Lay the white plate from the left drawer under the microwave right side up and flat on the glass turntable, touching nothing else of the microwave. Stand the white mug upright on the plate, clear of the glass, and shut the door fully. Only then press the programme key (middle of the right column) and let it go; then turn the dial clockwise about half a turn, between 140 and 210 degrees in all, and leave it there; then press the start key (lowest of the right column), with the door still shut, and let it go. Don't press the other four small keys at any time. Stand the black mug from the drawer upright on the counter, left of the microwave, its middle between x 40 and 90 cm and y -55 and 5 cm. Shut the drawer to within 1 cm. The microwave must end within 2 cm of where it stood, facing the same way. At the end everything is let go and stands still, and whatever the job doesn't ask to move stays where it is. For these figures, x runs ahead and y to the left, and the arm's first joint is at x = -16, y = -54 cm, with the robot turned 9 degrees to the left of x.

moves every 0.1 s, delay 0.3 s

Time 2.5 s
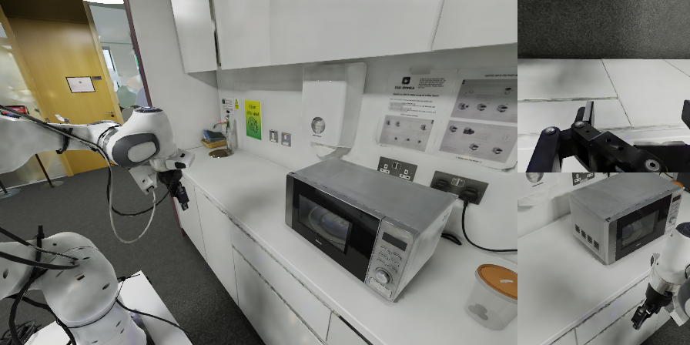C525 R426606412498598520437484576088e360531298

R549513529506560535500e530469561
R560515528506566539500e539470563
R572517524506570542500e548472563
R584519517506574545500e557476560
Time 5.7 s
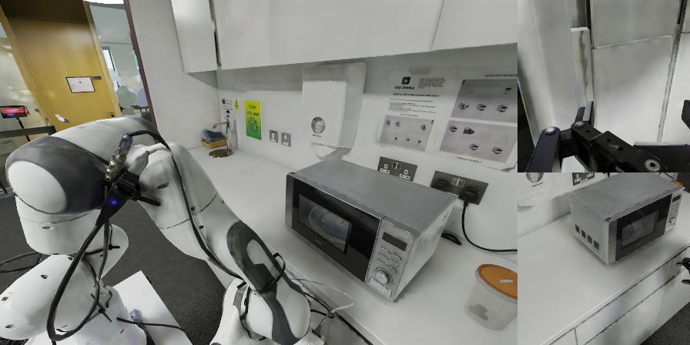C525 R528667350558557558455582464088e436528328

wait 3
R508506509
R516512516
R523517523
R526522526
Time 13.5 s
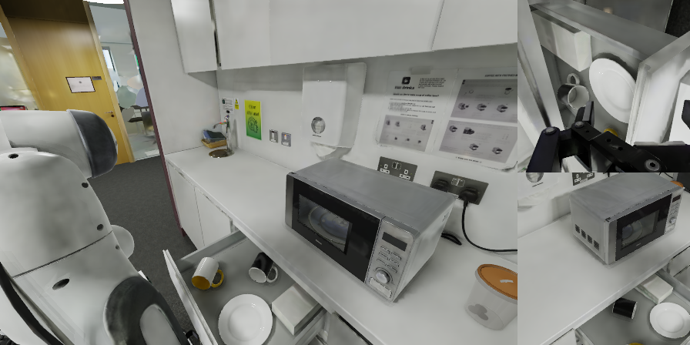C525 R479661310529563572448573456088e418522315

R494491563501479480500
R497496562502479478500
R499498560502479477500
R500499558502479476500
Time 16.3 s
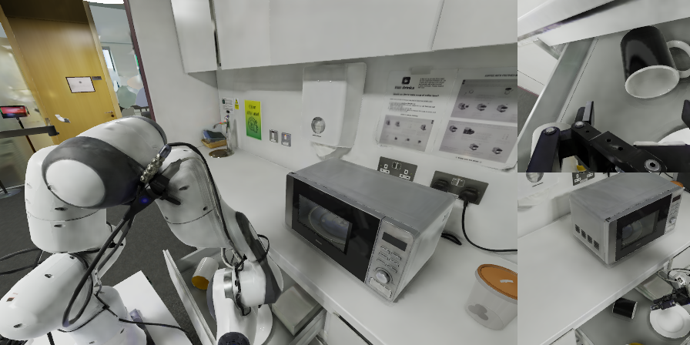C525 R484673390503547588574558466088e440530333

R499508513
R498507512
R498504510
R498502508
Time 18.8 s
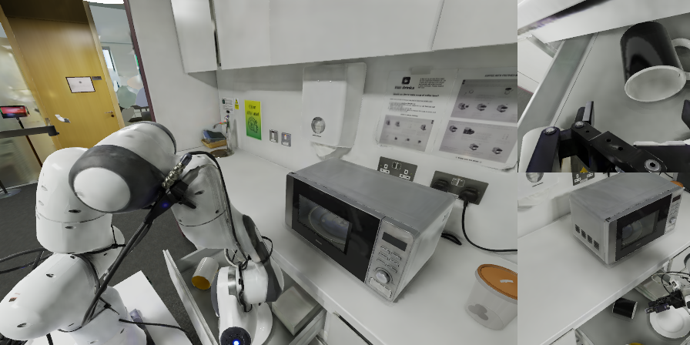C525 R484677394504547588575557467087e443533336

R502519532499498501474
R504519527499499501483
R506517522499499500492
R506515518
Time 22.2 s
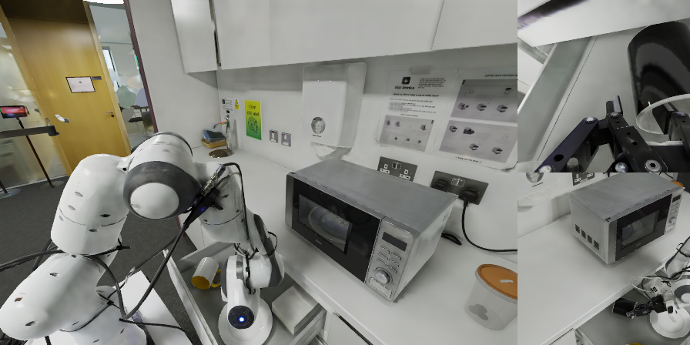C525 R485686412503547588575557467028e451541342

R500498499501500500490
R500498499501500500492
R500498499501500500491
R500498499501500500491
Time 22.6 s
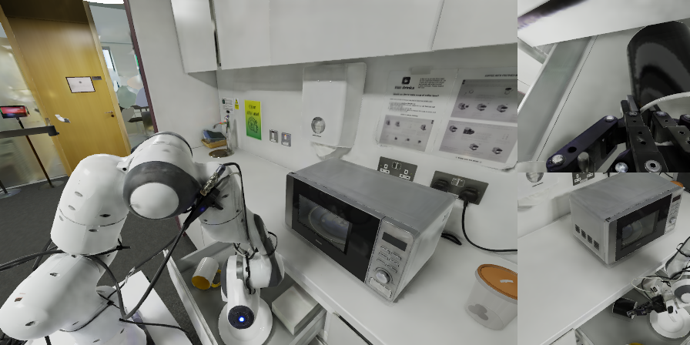C525 R485686412503547588575557467009e451541342

R500498499
R499498500
R499498500
R498498501
R497495500500500501491
R496492499499500501491
R490491495497500502491
R486491492496500502491
R482492489495500503491
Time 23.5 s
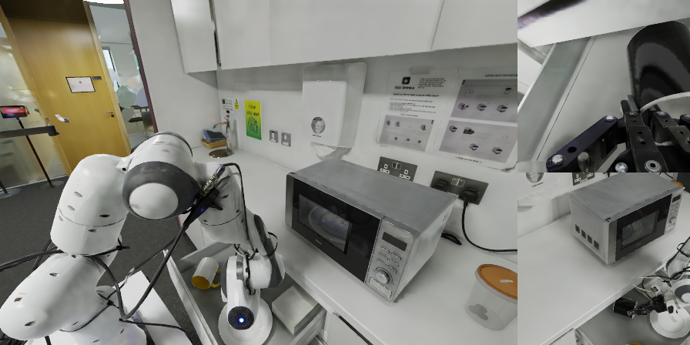C525 R485686411503547588575557467009e451540342

R480493487494500503491
R480494486494500503491
R480494486494499503491
R480494486494499503491
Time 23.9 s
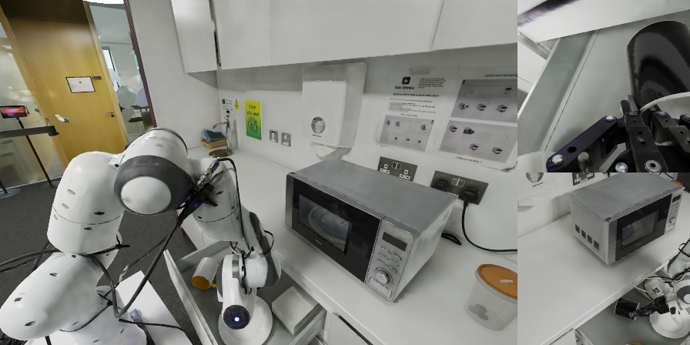C525 R481685408503550587574557465009e448538342

R480494486493499503491
R479494486493499502491
R479494486493499502491
R479492487493499503491
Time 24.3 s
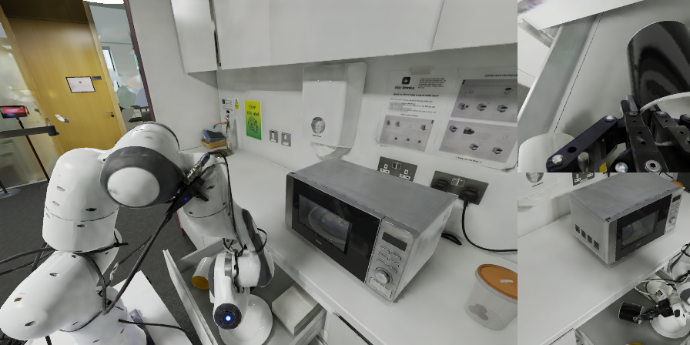C525 R475684404502554584573557462009e444534342

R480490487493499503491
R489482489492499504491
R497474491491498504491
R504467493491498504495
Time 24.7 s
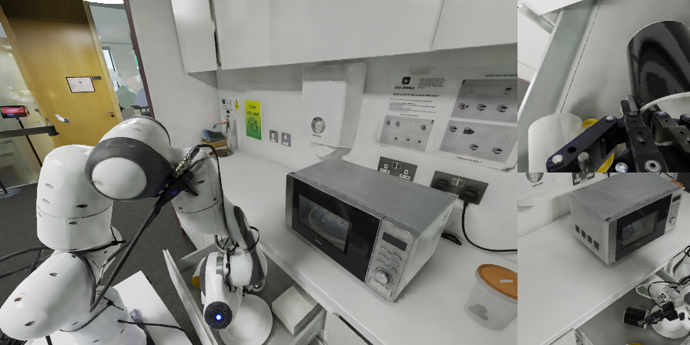C525 R470684400501558582571557459009e440531342

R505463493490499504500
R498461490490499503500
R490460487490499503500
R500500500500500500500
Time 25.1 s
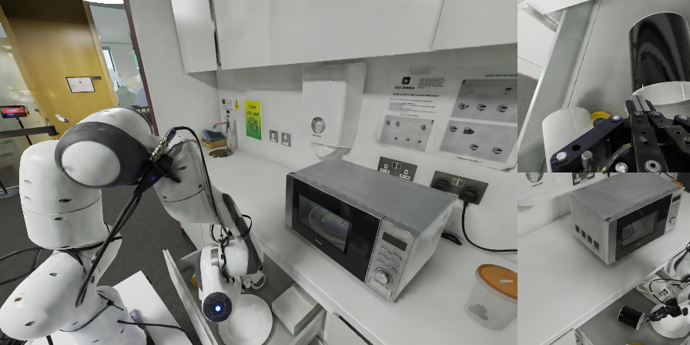C525 R470677397499562579570557456000e431525341

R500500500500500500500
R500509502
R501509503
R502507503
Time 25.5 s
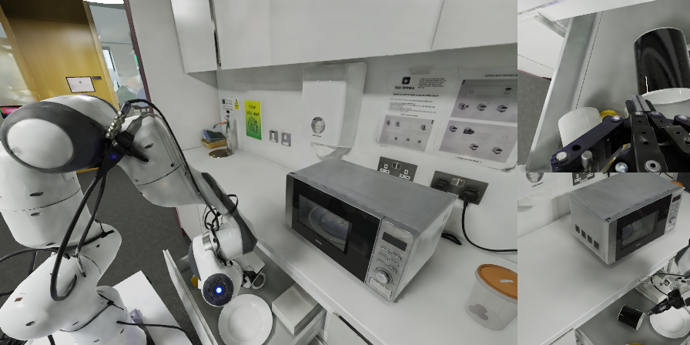C525 R470667395498565576569555454000e418520341

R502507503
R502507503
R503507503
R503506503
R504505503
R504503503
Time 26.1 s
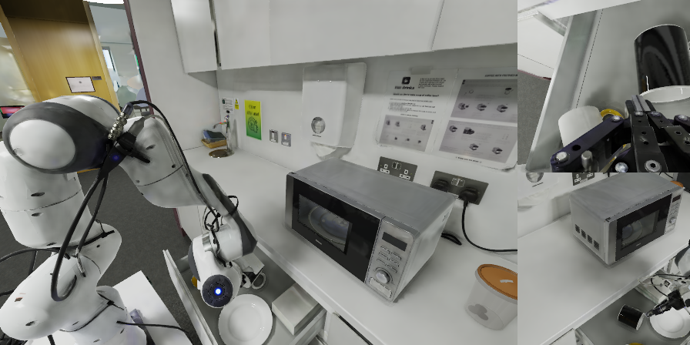C525 R469668395497565576569556454000e419520341

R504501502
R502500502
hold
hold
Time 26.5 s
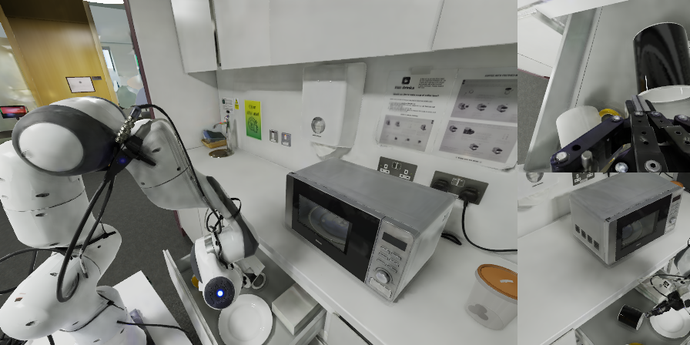C525 R470670396497565576569557455000e421521341

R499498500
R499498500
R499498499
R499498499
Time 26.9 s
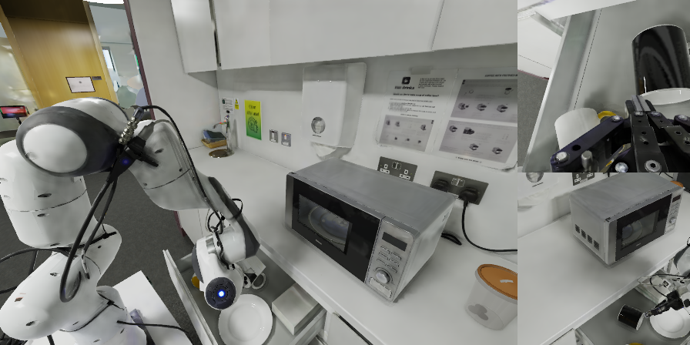C525 R470670396497565576569557455000e422521341

R500508499503504501540
R501518499507508503540
R501528499509511504538
R501536499511511505529
R502536506509509504520
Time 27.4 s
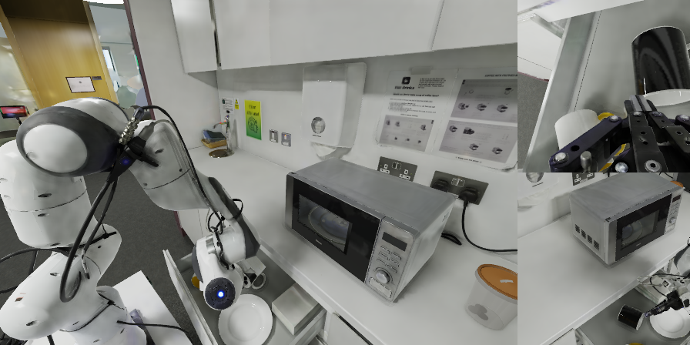C525 R471670396499564577568557454007e424522341

R505532513507506502511
R506526519505503500500
R506520521504501500500
R504515520503500500500
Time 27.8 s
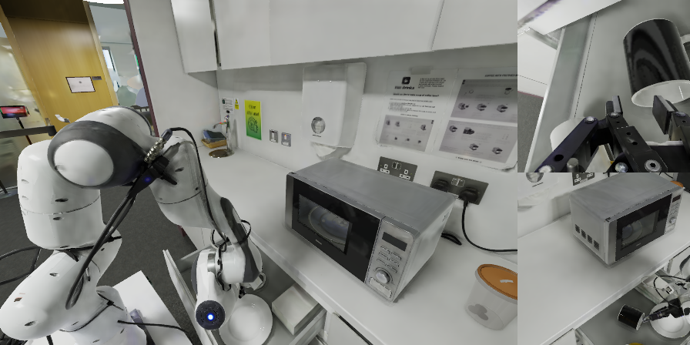C525 R471678398506556583561564453040e434527341

R502512518504499499500
R501510516504499498500
R500509514504499498500
R499508510503500499500
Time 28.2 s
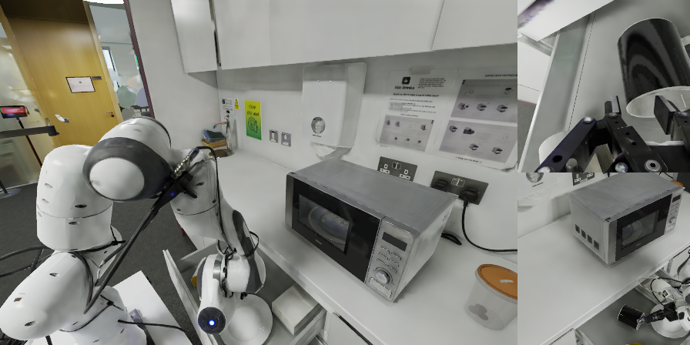C525 R472683402508553585561565454040e442533341

R499507510503500499500
R499507511504499499500
R499507512505499498500
R499507510504499499500
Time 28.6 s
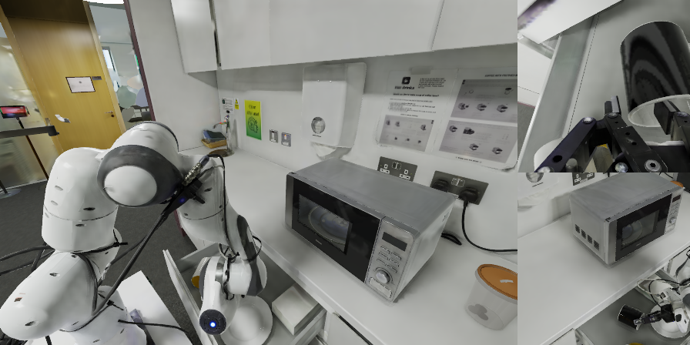C525 R473684405509550586562565456040e445535342

R499506507
R499505505
R500503503
R500502503
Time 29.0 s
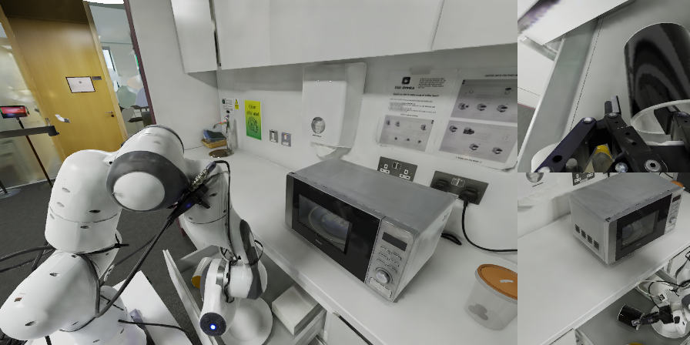C525 R473685407509547588564565459040e447537342

R499502503
R499502502
R499501502
hold
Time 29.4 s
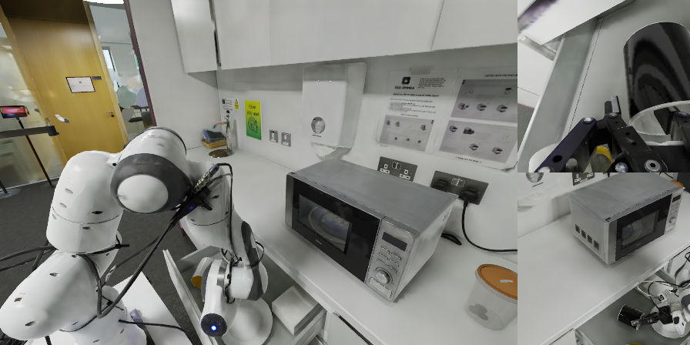C525 R473686408509546588564565459040e448538342

hold
hold
hold
hold
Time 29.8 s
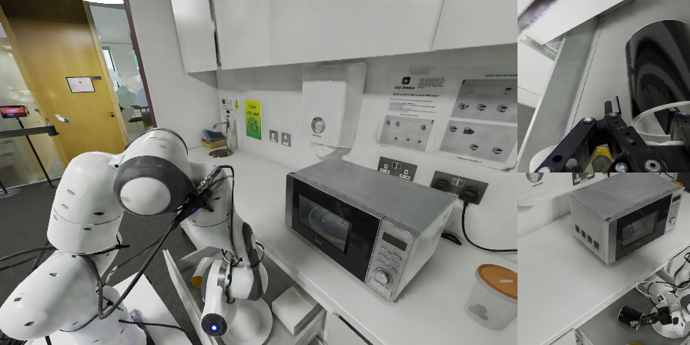C525 R473686408509546589564566460040e449539341

hold
hold
R498498498500500500460
R496495497500500500460
R496495497500500500463
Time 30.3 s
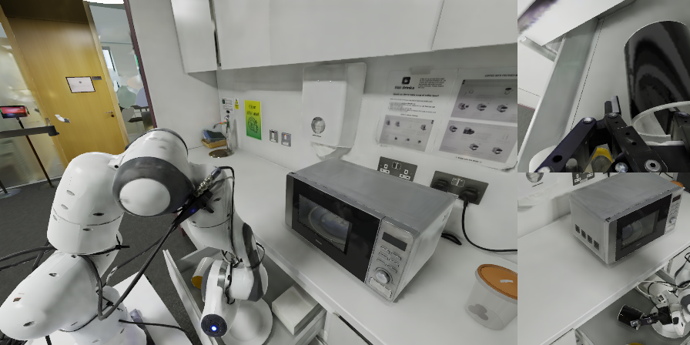C525 R473686408509545589564566460040e449539341

R496495497500500500472
R496495497500500500481
R497497496499500500490
R497497496499500500490
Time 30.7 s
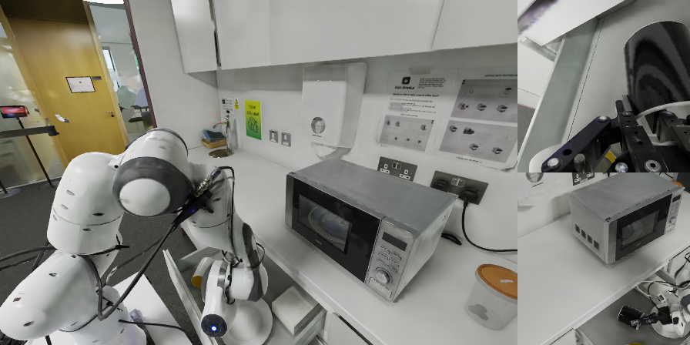C525 R473686408509545589564566460015e449539341

R497497496499500500490
R497497496
R498497497
R499497498
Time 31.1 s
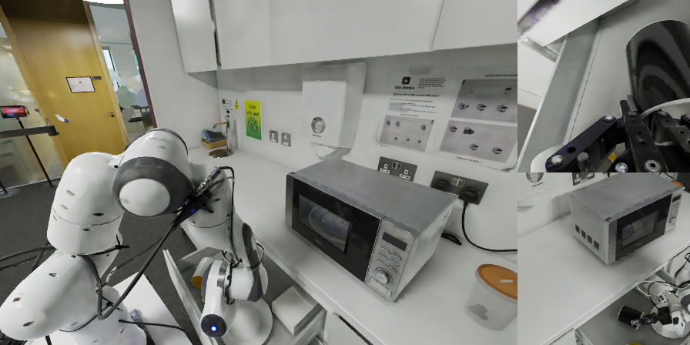C525 R473686408509545589564566460010e449539341

R500497499
R502497500
R502497501
R502498502
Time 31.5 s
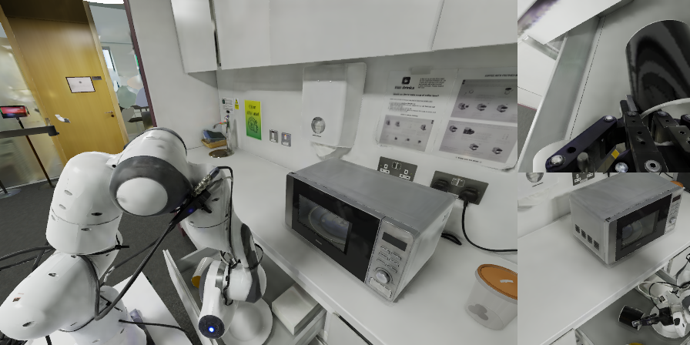C525 R471685407509545589563566460010e449538341

R501499502
hold
hold
hold
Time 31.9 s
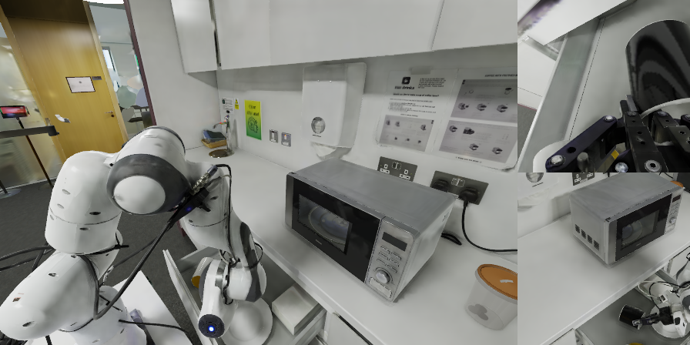C525 R472685407509546588564566459010e448538341

hold
hold
hold
hold
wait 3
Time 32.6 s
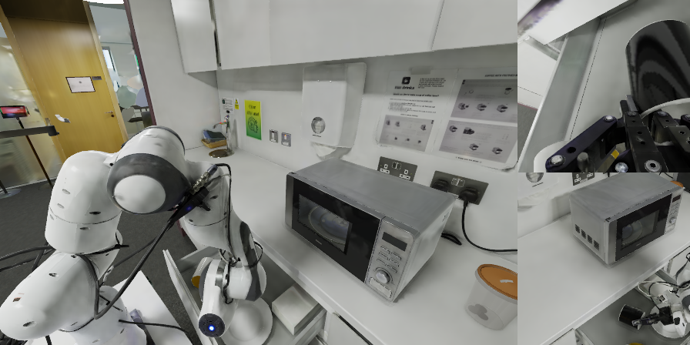C525 R472685408509546589564565460010e448537341

R501496500498500501490
R501492500496500502490
R500485499494500503490
R497478499493500504490
R491471497492499505490
R486467493491499505490
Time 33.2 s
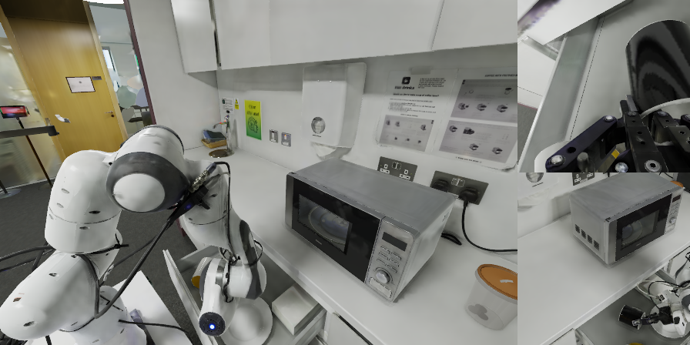C525 R472684407509548587562566458010e445535342

R483463489491499505490
R482460487490499505490
R482455486490499505490
R482450486490499504490
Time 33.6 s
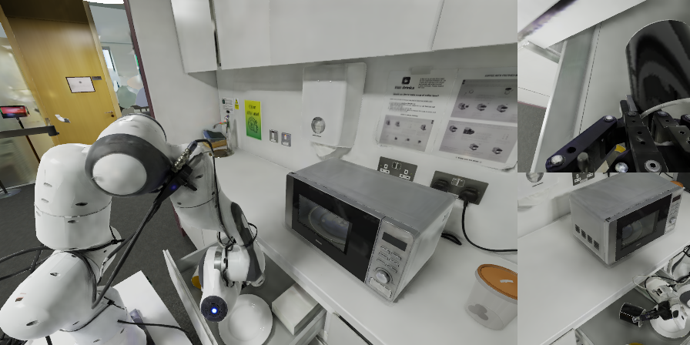C525 R471677407506555583558566452010e435528343

R483445488490499504490
R485441489490499504490
R488436492490499503490
R492433494490500503490
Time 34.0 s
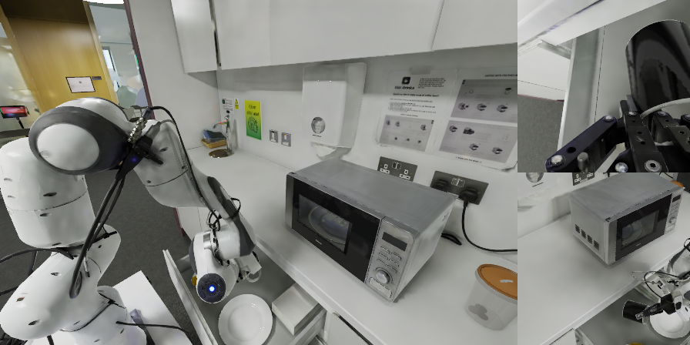C525 R468667404502561579555565448010e419521343

R494430496490500503490
R494429498491500503490
R494429499492500504490
R494431500493500504490
